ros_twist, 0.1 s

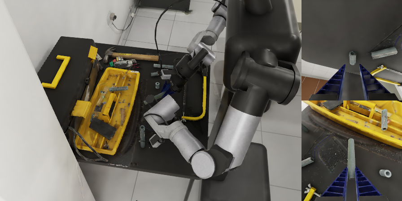R 290 -86 66, 56 33 -76, 51 -86 0, 19. L 169 134 45, -28 -19 -94, 56 -83 0, 38. Camera 190 763 1080, 11 -62 -78, -98 -19 1

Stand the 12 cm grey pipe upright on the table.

right_twist: {linear: {x: 0.026, y: 0.020, z: 0.081}, angular: {x: -0.18, y: 0.34, z: -0.60}}
right_gripper: {position: 0.006}
left_twist: {linear: {x: -0.004, y: -0.006, z: 0.000}, angular: {x: -0.03, y: 0.02, z: 0.03}}
left_gripper: {position: 0.038}
